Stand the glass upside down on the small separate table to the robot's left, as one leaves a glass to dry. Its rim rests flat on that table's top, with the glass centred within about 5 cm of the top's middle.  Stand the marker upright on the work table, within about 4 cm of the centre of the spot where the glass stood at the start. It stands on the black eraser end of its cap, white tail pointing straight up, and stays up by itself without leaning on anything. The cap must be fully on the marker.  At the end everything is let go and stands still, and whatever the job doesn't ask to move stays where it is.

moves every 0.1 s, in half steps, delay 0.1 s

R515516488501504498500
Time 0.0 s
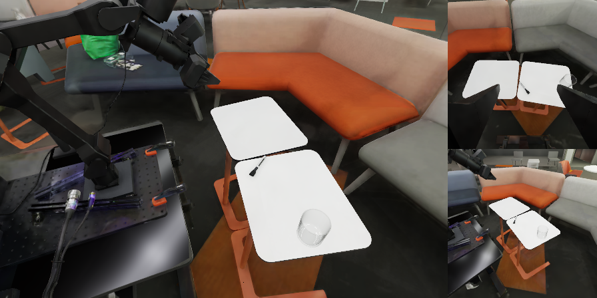C545 R494572384573563524531501405087

R531534475503506495500
R553562453503510490500
R570578439505514487500
R580588433506516485500
R580586433504516484500
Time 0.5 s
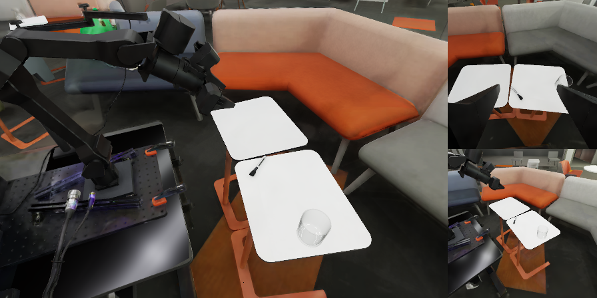C545 R506586374579558519523501403087

R577586434502514483500
R577586434502514483500
R577586434501516485500
R577584434501516485500
R574586435501516485500
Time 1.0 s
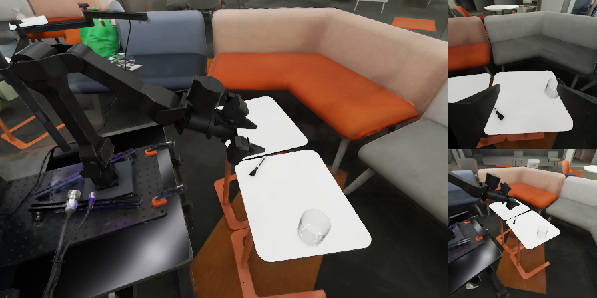C545 R525609357588546509510501400087

R571586433499516484500
R569586432498516486500
R569584432498518486500
R566586433498518486500
R561586435498518486500
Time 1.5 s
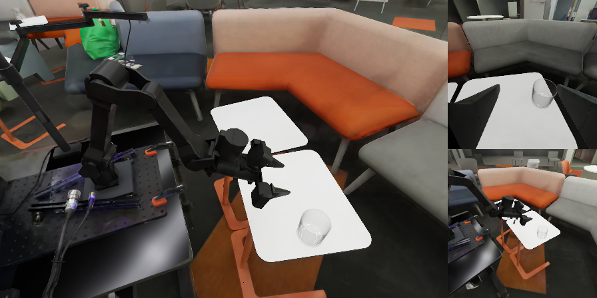C545 R542632340593535495495500400087

R555580438498518486500
R548576442499518488500
R536554458500512491500
R524534472501508494500
R511512488
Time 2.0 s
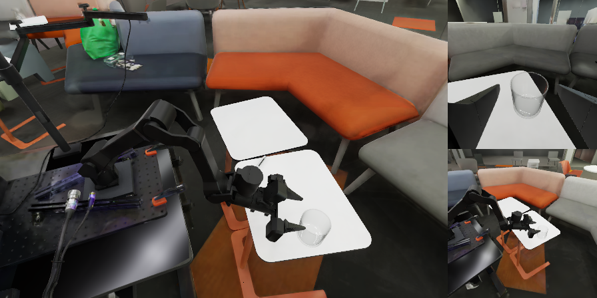C545 R553650327595527482482499402087

R504502497
hold
hold
R508518497497500492500
R515538497497500485500
R522554493497500480500
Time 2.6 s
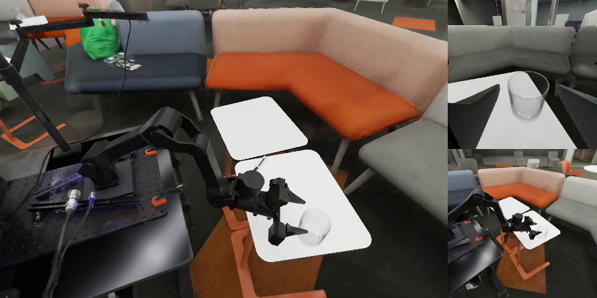C545 R556655326596521481481500402087

R524556492496500478500
R531544492497500480500
R536530492497500485500
R535516493498500490500
R531512493499500493500
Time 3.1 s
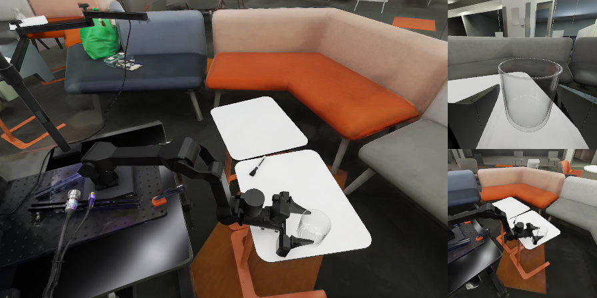C545 R562665324598508481481500402087

R518504496500500496495
R505500498499500497495
R500500500500500500490
R500500500500500500490
R500498500501500498490
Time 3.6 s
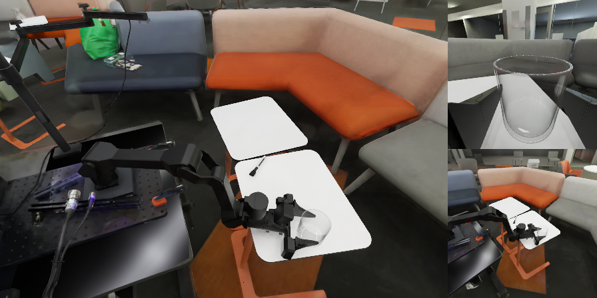C545 R565667324598505481481500402078

R500500500500500500490
R501498498500500500495
R500500500500500500495
R498478512494498499495
R495456522485496499505
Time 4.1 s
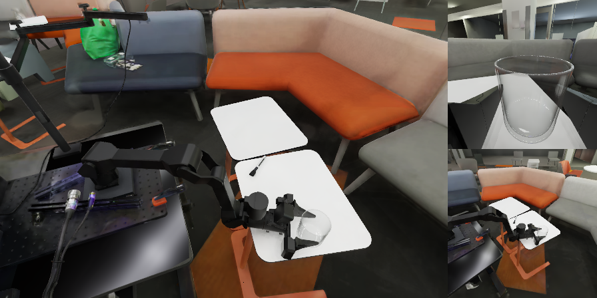C545 R565667324598505481481499402077

R493434544472492501500
R493418557465490502500
R493432587449484507500
R496444608435480509500
R495460626423476510500
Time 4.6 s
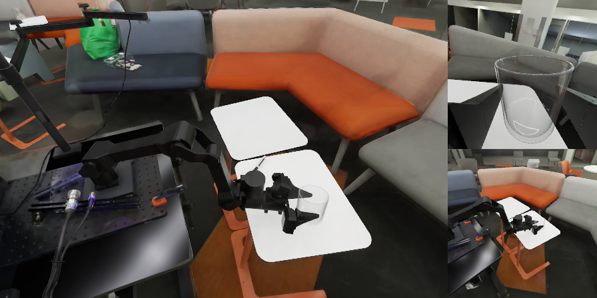C545 R564650341600505492494462408077

R497468631421474509500
R496472633419474505500
R496472633418474502500
R494474632417472500500
R493478631418470498500
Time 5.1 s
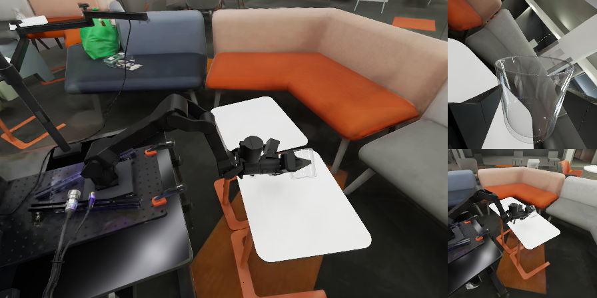C545 R563644372599510511515415449077

R487484633418468493500
R484484636418468489500
R479492636419466487500
R476496634420464485500
R472500632422464480500
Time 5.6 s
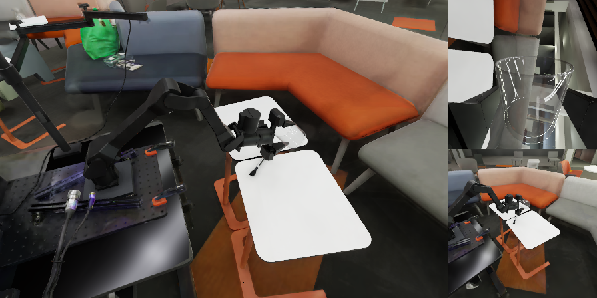C545 R559641409592521532511405530077

R470504631423462478500
R466508631425460475500
R462514629425460475500
R461516628427460471500
R461516628429458468500
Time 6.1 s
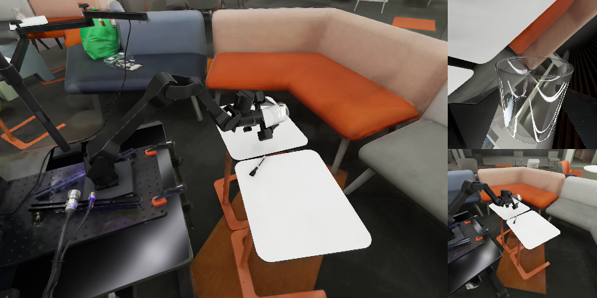C545 R550644442582530549473444578077

R461518626433456465500
R461518624435456464500
R467534602449464472500
R476552577462472478500
R491560538481486488500
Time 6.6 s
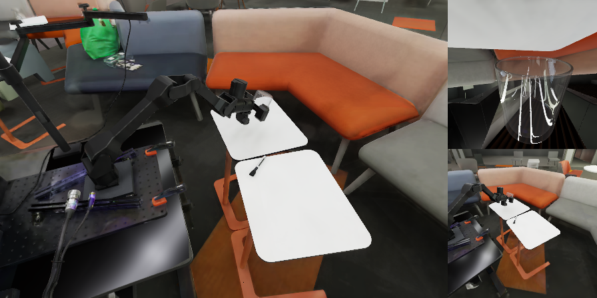C545 R541653469570537561436495577077

R501560512493494496500
R504542500
R503528499
R501510503
hold
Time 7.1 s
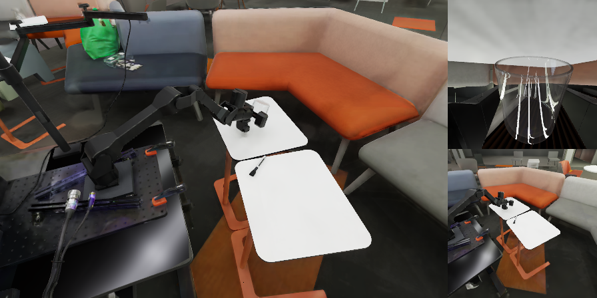C545 R541663470570538561435499576077

R501492503
R499496502
R499496502
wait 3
R501506498500502500509
R500514496
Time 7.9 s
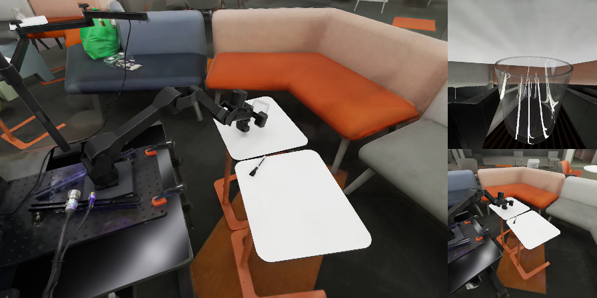C545 R541663470570538561434499576077

R496518495498500504500
R492518494495500506500
R488518492493500510500
R489518487493500510500
R487520486491500509500
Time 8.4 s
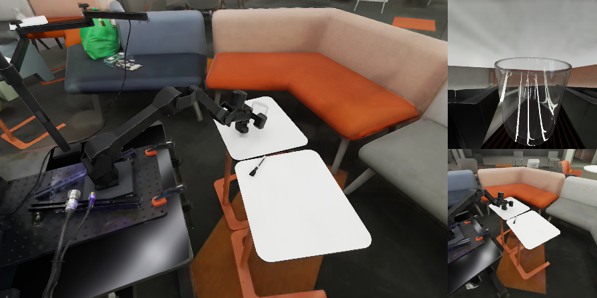C545 R540666469568543559435499576079

R486524488490500511500
R488526489490500511500
R487524491493500510500
R492516494495500506500
R495510497
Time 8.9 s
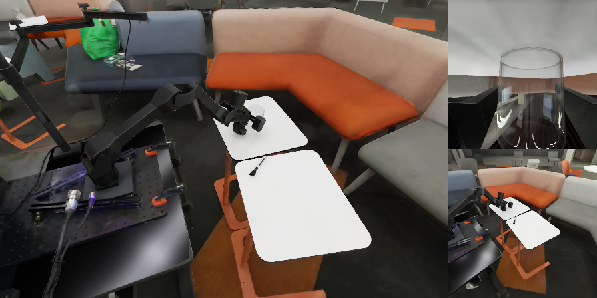C545 R538669467565550557435499576079

R496508498
R496510498
R496510498
R496510498
R499506497
R496506498
R498504499
R501504498
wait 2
R498502499500500500514
R498502499500500500508
R484492483500500500506
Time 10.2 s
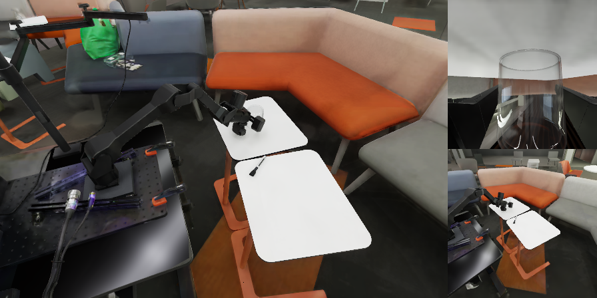C545 R537671466565552556435499576084

R470464475
R454452458503500499500
R444448448
R453444435511520522496
R470442424521536542500
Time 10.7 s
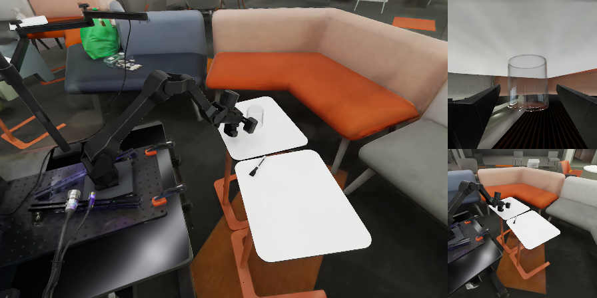C545 R526663457564553556436497577085

R493442427532554555491
R505450430534560560500
R512454434534566560490
R512456434531570557500
R512468434529574553490
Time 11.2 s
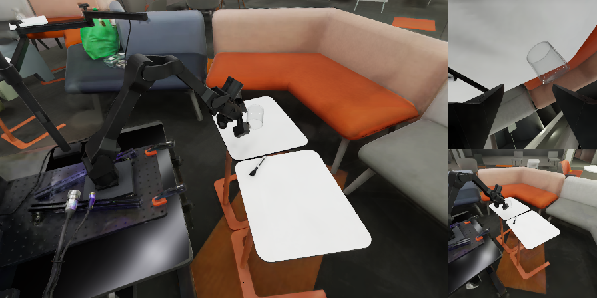C545 R525652438558572539493457590068

R512476434527576552500
R513490435526578550489
R513498435525580547500
R513512437521582542489
R511522436516582542500
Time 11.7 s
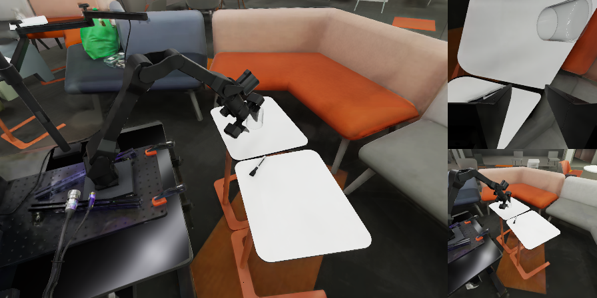C545 R527649421543588520568454557053

R513534437514586539489
R513544437512588538500
R512548438508588536489
R513550437505588534500
R511544445501580528491
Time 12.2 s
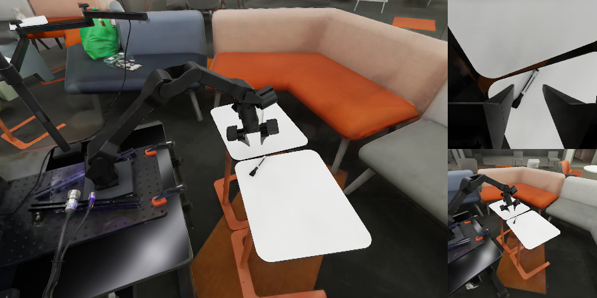C545 R529661403517599501597484480031

R510540451500570522500
R508526468500548513494
R507514481498532508500
R506504492498514504500
R506498501
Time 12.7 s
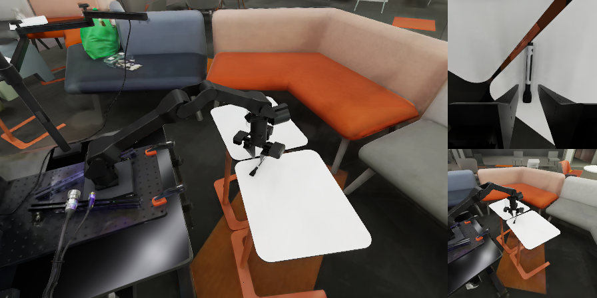C545 R529668396503600496583495444030

R504494500
R504494500
R504496500
R504496502
R504496502
R503496499
